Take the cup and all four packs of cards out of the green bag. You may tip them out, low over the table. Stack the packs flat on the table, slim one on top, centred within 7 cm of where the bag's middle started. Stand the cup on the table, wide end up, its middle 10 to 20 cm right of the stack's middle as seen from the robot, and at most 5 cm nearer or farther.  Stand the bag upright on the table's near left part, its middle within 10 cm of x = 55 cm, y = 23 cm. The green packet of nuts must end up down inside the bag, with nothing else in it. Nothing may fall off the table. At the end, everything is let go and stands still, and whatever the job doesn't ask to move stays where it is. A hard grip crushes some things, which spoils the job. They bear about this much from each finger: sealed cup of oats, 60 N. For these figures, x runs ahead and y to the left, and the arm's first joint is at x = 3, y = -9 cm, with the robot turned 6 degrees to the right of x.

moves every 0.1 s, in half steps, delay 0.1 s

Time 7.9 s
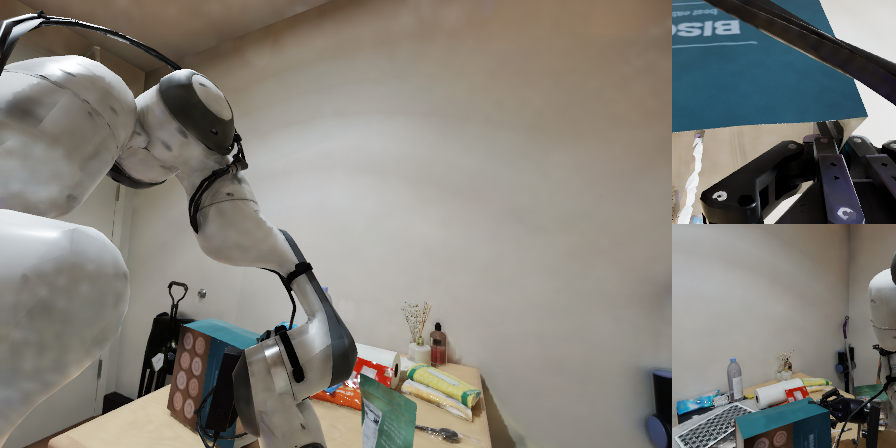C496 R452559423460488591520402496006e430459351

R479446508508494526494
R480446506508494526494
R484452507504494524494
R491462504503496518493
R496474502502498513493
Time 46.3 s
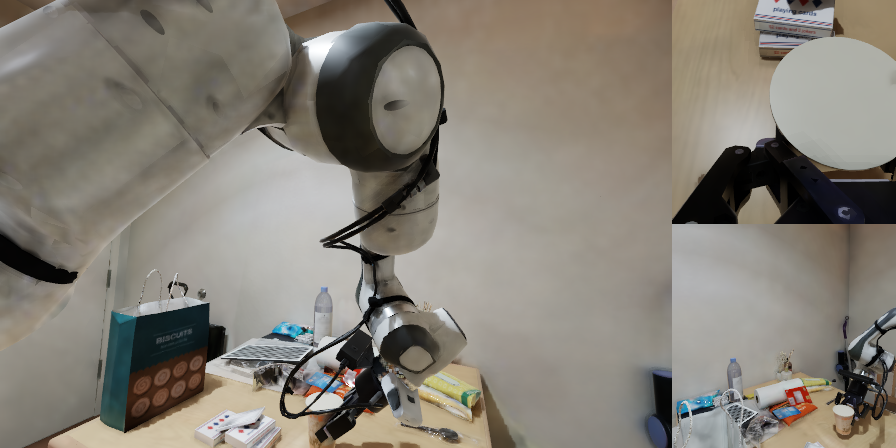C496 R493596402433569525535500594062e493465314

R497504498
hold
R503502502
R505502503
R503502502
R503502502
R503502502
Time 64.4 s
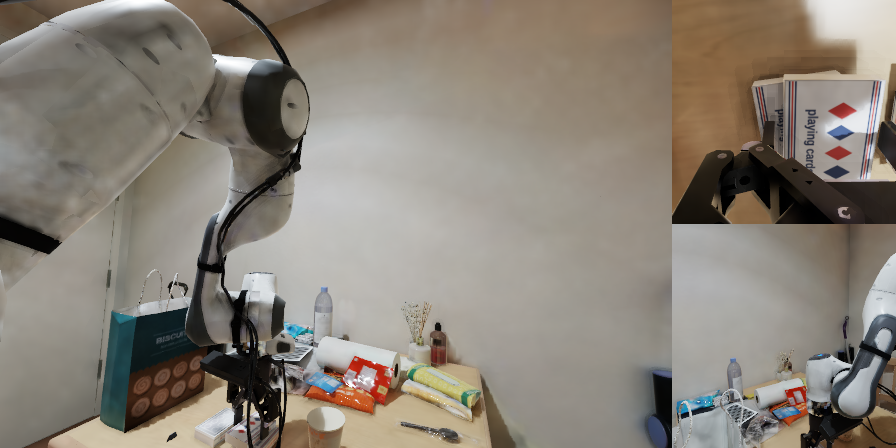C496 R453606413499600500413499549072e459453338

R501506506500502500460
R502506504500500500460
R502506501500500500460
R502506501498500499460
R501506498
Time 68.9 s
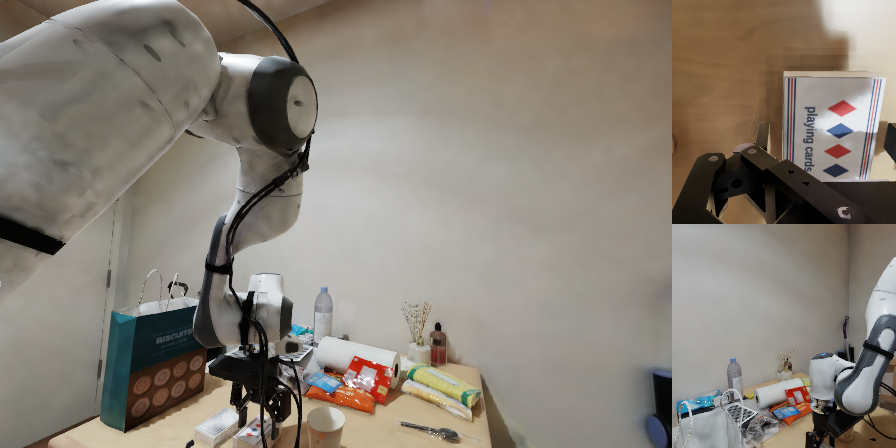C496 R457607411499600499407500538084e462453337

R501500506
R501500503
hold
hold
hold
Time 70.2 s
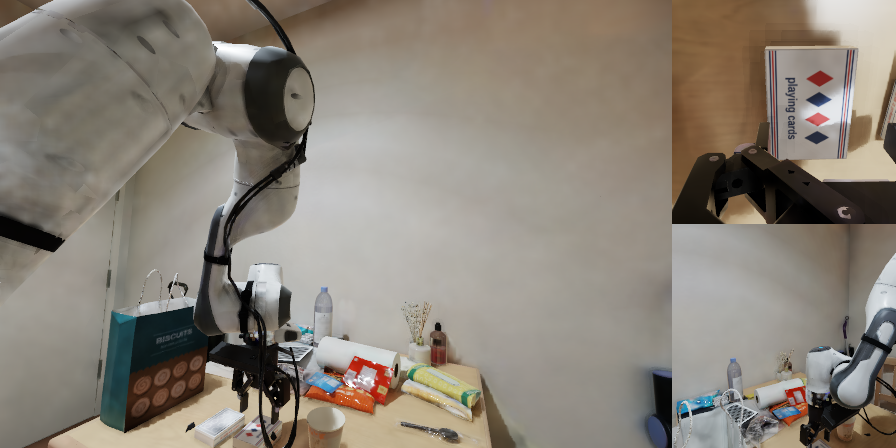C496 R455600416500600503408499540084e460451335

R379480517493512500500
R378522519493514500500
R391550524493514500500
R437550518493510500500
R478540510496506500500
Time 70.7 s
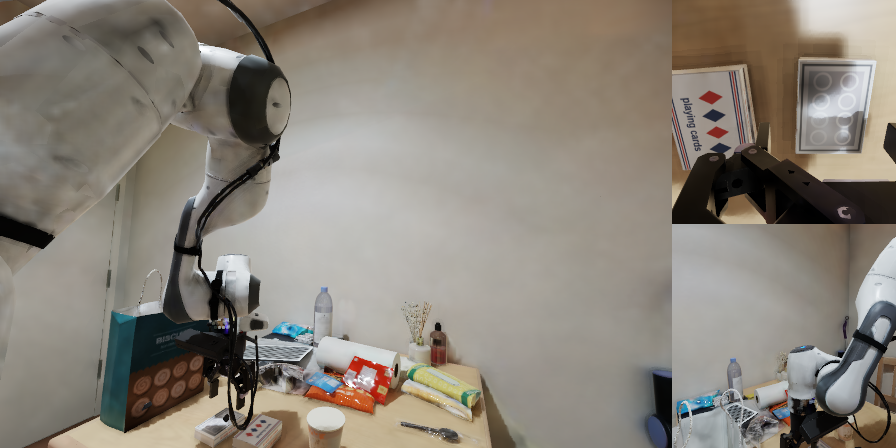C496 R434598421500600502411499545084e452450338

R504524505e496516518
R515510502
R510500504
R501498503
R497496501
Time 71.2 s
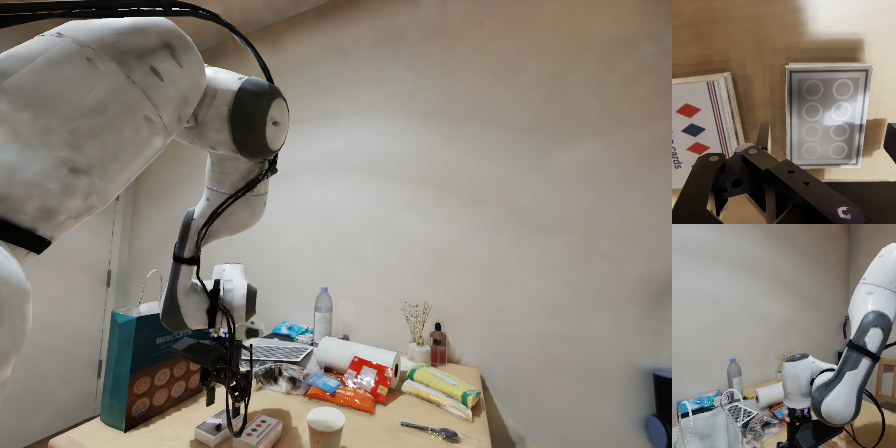C496 R433602422501600500412500547084e451453342

hold
hold
hold
hold
hold
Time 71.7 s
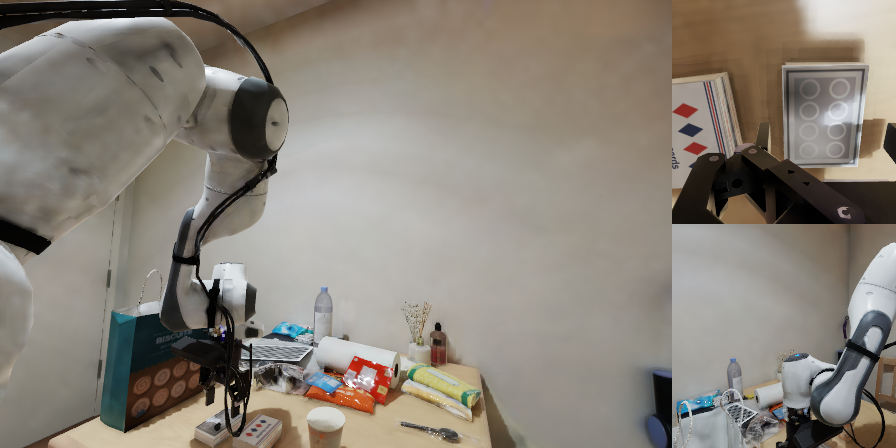C496 R432602422500600500412500548084e451453342

hold
hold
hold
R500522500
R500546500
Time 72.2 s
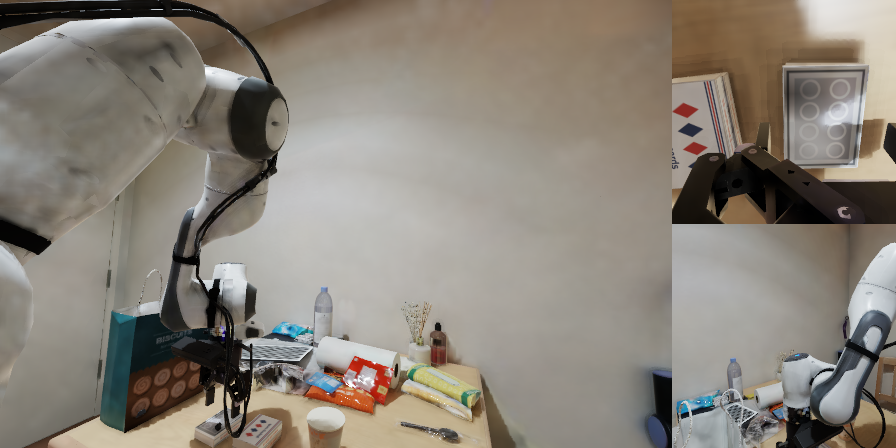C496 R432602422500600500412500547084e450454343

R499564502
R495576504
R496560507
R496540510
R497522512
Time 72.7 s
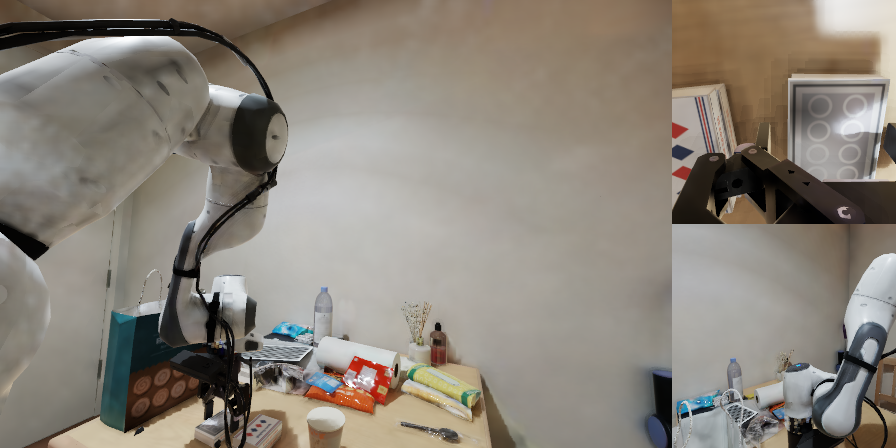C496 R433610421500600499411500546084e450457346

R498512511
R499510509501502498460
R499510506501502498460
R498510503501502498460
R498510503500502500460
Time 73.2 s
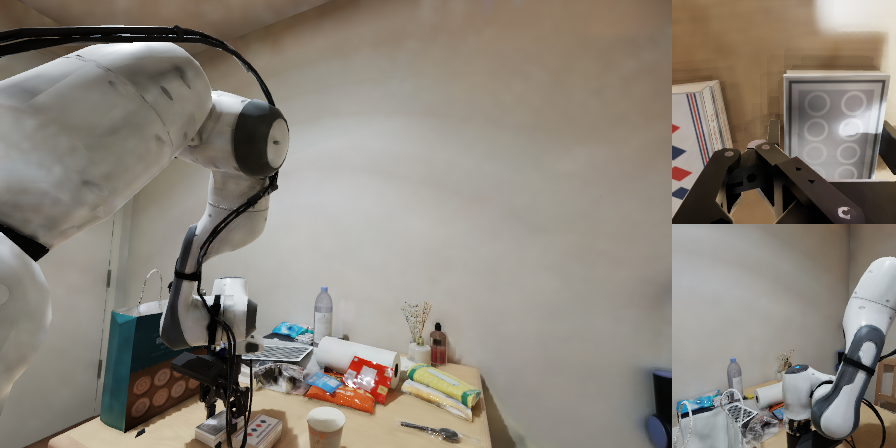C496 R433611422500600500411500546069e450459347

R497510501500502500460
R497510501499502502460
R497510501499502502460
R497510501
R497510501
R497510501
R497510501
R499492497
R500474496
R510444492
R520412487499498502490
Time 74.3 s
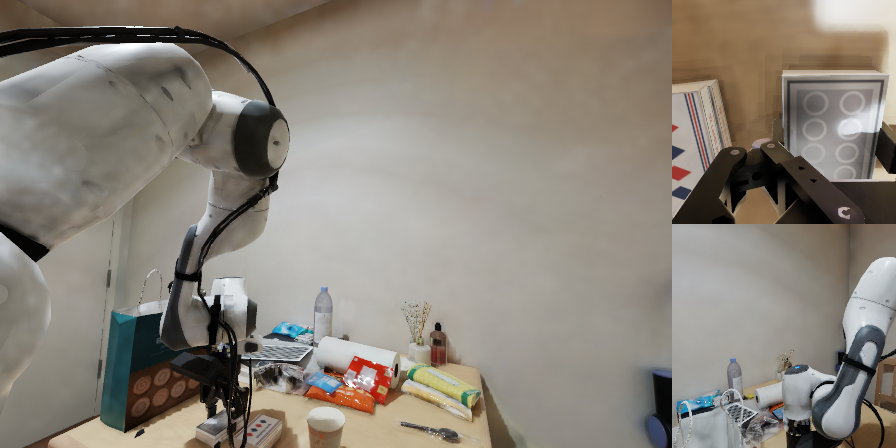C496 R432611422500600501412500547066e451458346

R556390471498494499490
R584374451497490498490
R614400429497486498490
R631432414495484497490
R612482414494484499490e512458442
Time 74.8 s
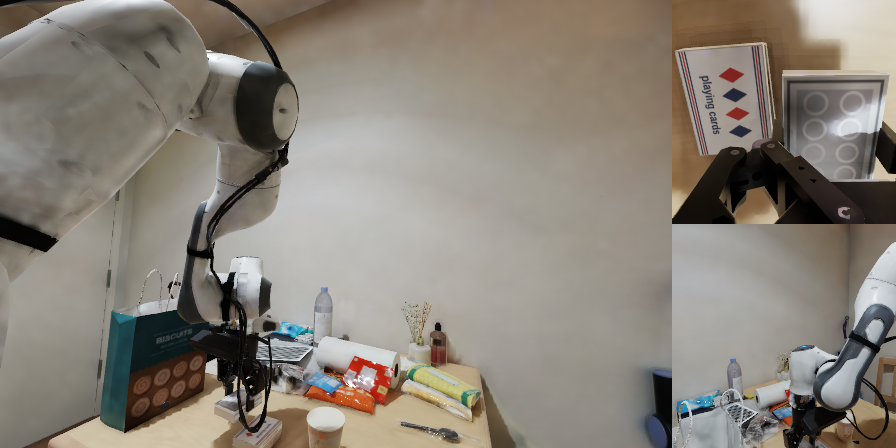C496 R445597422500600502411499545066e455451338

R585516423496486500490
R537520448497490501490
R503512472499492502490
R490500486502494501490
R490492494502494501490
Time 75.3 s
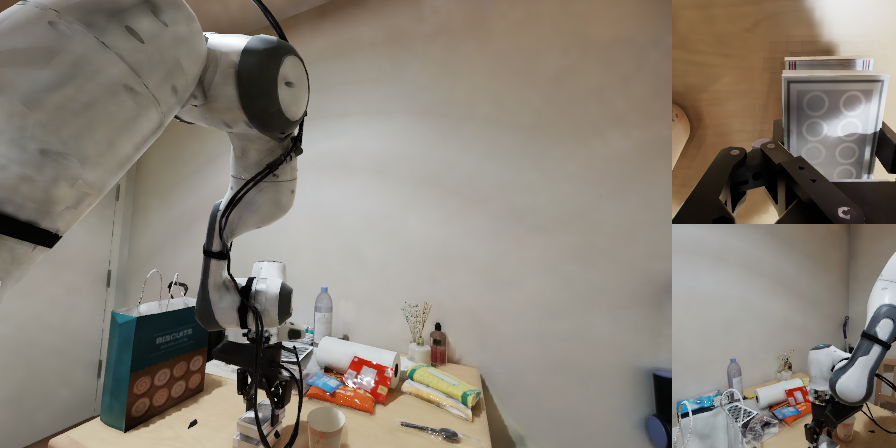C496 R458600412500600499409500541066e459449334

R495488492
R500488493
R501488491
R501488491
R501488491
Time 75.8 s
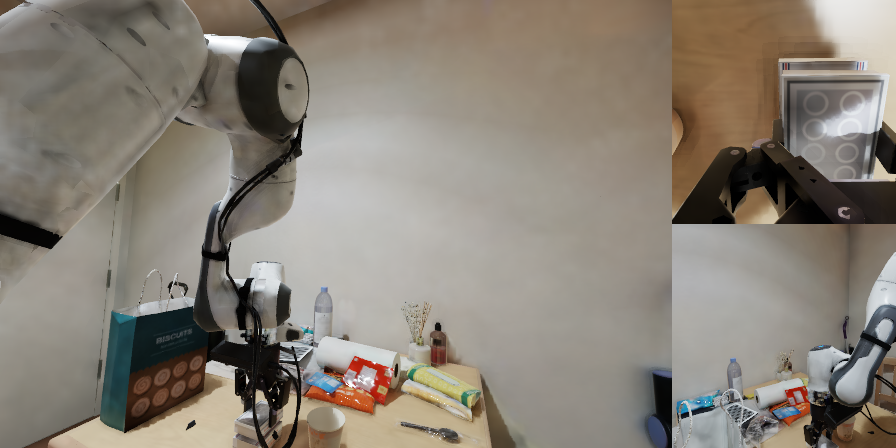C496 R457600413500600499408500540066e459449334

R501488491
R501488491
R501490494
R500494496
hold
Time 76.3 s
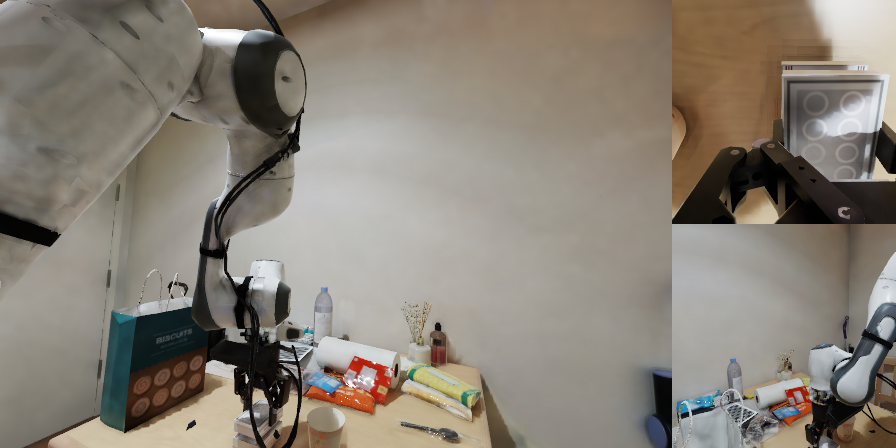C496 R457599412500600500408500538066e458448333

hold
hold
hold
R498502503
R498502503
R498502503
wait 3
R501512506
R502520508
R501526510
R501528510
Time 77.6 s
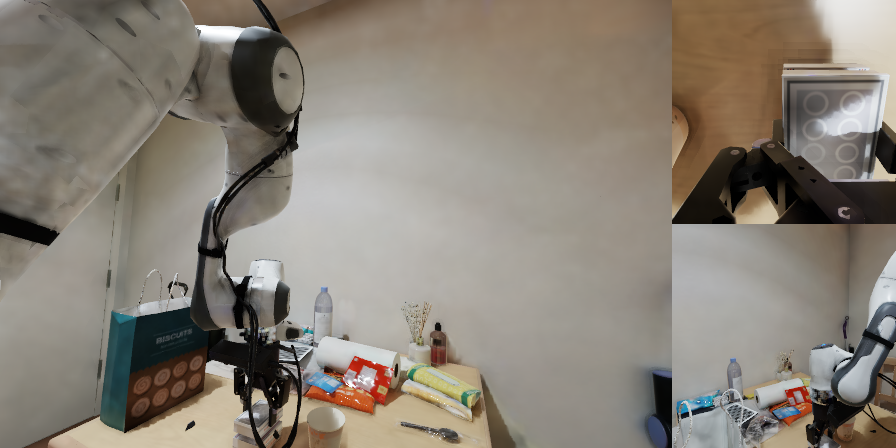C496 R457599411500600500408500538066e457448333

R502522513
R503516511
R503510511
R503508511
R504506509501500498520
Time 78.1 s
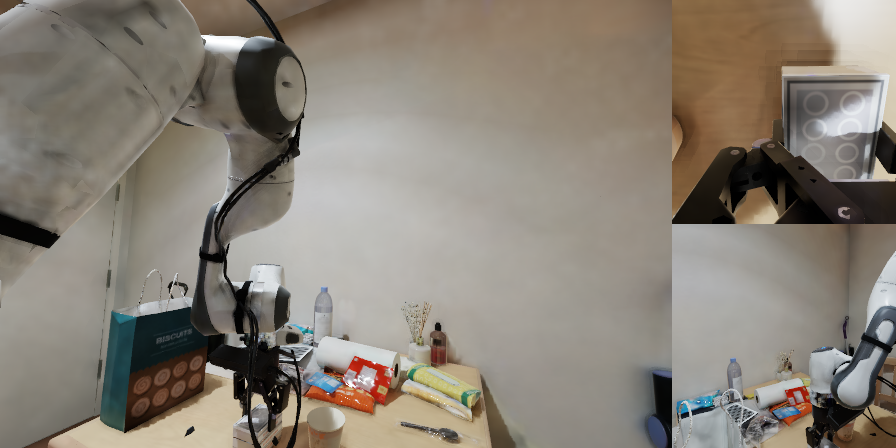C496 R457601411499600499408499539066e458449335

R504506509501500498520
R503506507501500498520
R501506506501500498514
R501506503500500500505
R500504500
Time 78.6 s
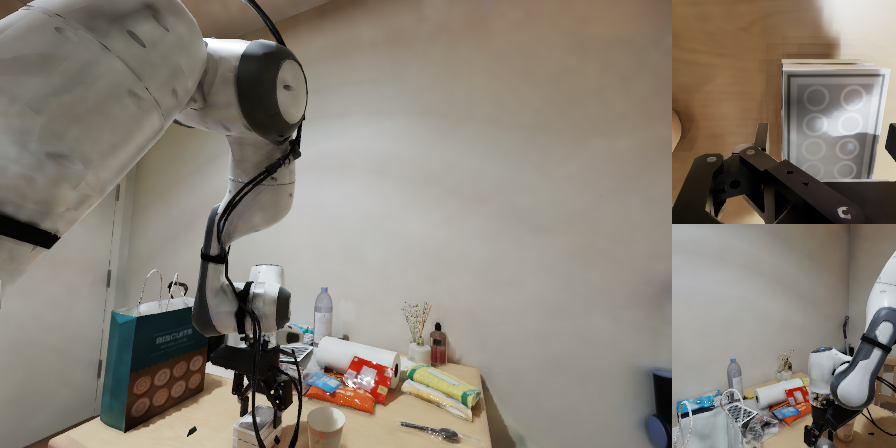C496 R458602412500600500408500538086e458450335

hold
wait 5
R500480496
R500462493
R497426489
R495392481
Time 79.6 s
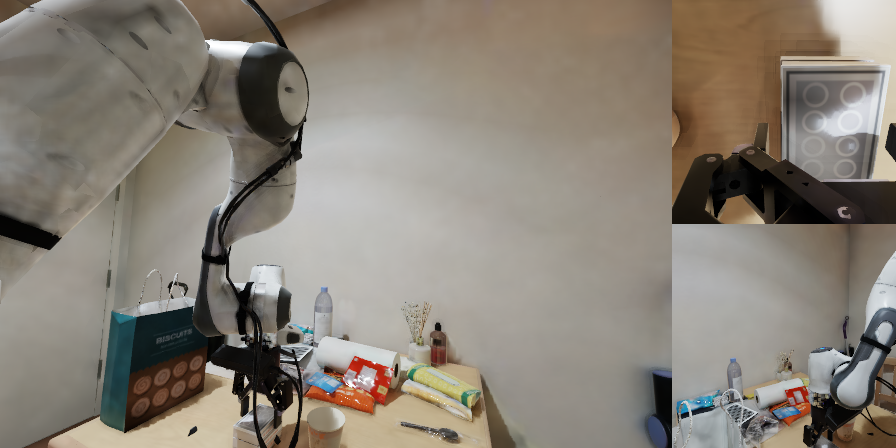C496 R458601413500600501408499539086e458449334

R489362453
R484346427494498499500
R480352403493498496500
R478364388493496496500
R484406401494496494500
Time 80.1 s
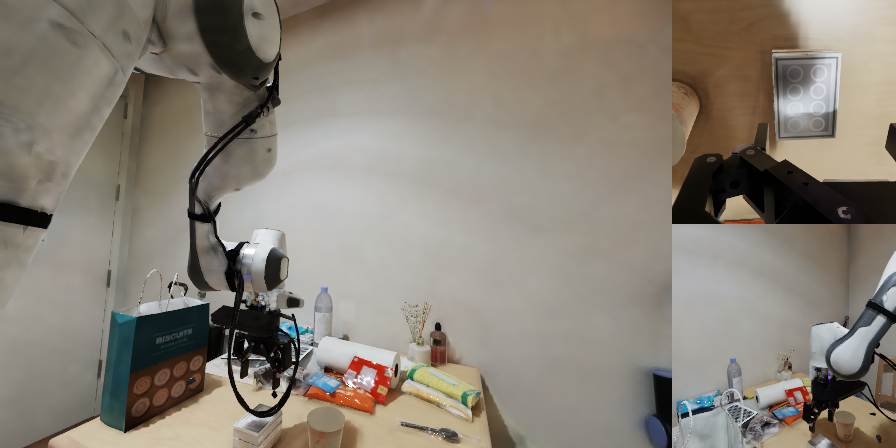C496 R455579411498600503408497540086e450438321

R491444419494496494500
R497476440493496496500
R498494457494498499500
R498500468494498501500
R496500476495498504500
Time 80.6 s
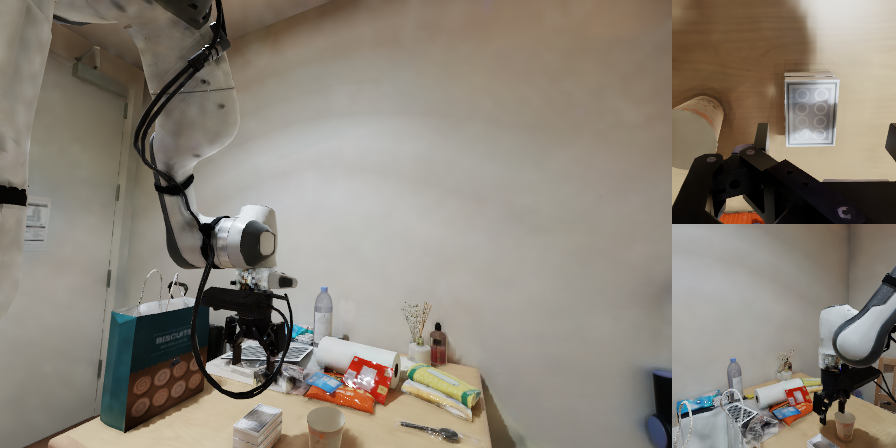C496 R454569403501600502408501540086e437431310

R494498480495496504500
R494496482
R496494488
R498496492
R498496496
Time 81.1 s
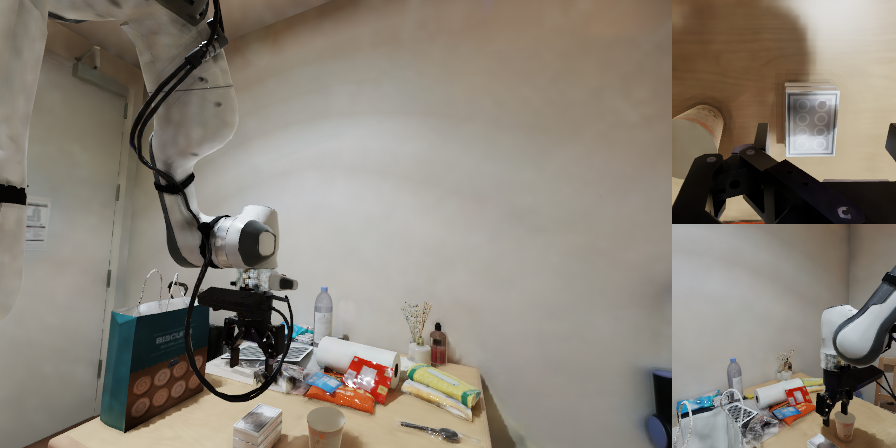C496 R454570400499600500408500538086e436431309

R501498498
hold
hold
hold
hold
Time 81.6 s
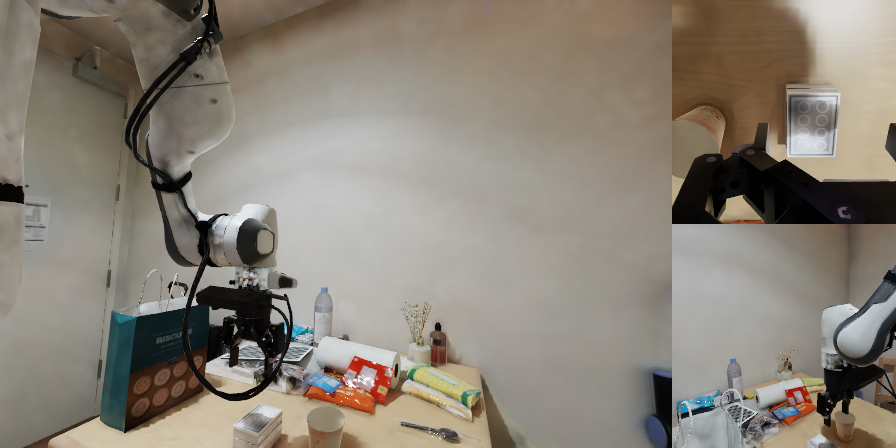C496 R454569400500600500408500538086e435431309

hold
hold
hold
hold
hold
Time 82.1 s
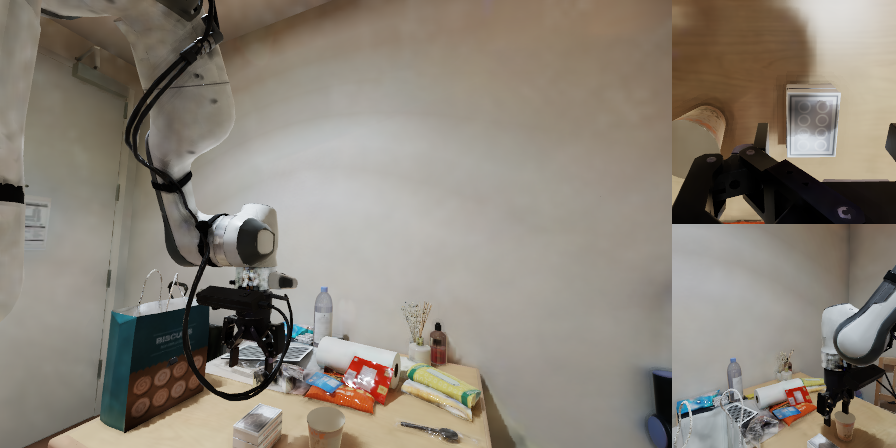C496 R454569400500600500408500538086e435431309

hold
hold
hold
hold
hold
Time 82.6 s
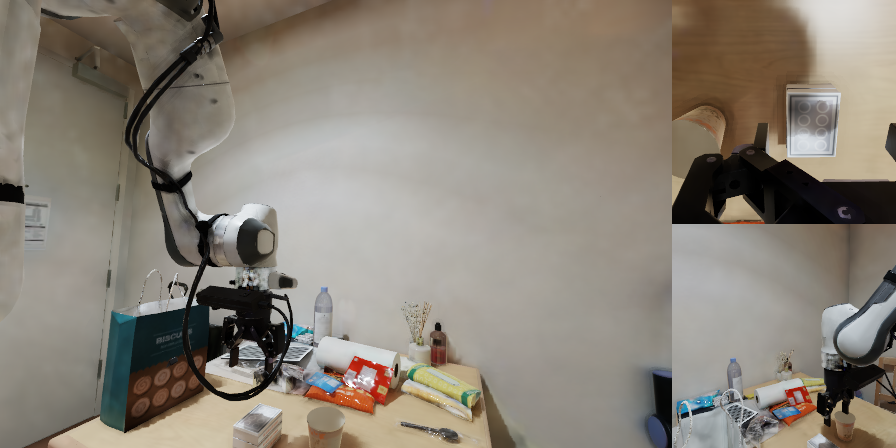C496 R454569400500600500408500538086e435431309

done
